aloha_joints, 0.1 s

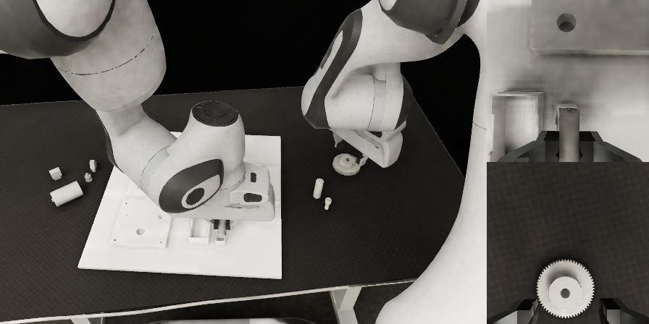R joints 3 30 -6 -129 8 159 90, 532 -289 50, 1 0 -100, -82 -57 0, 49. L joints -18 24 -11 -145 23 169 1, 365 5 38, 0 0 -100, -12 -99 0, 14. Camera -122 3 726, 69 -5 -73, -7 -100 0
[-0.312, 0.423, -0.197, -2.539, 0.406, 2.943, 0.020, 0.18, 0.052, 0.516, -0.103, -2.252, 0.147, 2.767, 1.572, 0.63]

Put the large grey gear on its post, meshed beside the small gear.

[-0.308, 0.411, -0.201, -2.547, 0.403, 2.941, 0.022, 0.00, 0.059, 0.530, -0.107, -2.240, 0.146, 2.766, 1.576, 0.66]
